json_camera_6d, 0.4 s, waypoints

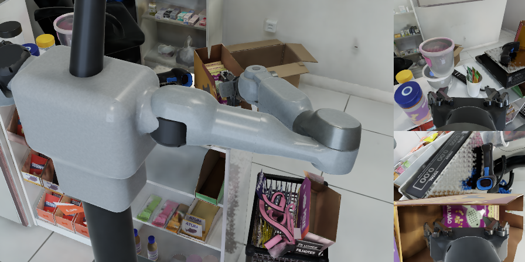R 83 -121 1614, -24 2 97, -21 -98 -3, 89. L -526 -239 1614, 61 8 79, 66 50 -56, 89. Camera 1094, 0 -77 -64
{"right": {"position": [0.083, -0.121, 1.614], "rotation": [-0.948, 0.207, -0.243, -0.206, -0.978, -0.029], "gripper": 0.089}, "left": {"position": [-0.526, -0.239, 1.614], "rotation": [0.435, -0.865, -0.252, 0.664, 0.497, -0.559], "gripper": 0.089}}

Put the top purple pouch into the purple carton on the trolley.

{"right": {"position": [0.080, -0.130, 1.619], "rotation": [-0.947, 0.211, -0.244, -0.208, -0.977, -0.038], "gripper": 0.089}, "left": {"position": [-0.526, -0.239, 1.614], "rotation": [0.435, -0.865, -0.252, 0.664, 0.497, -0.559], "gripper": 0.089}}
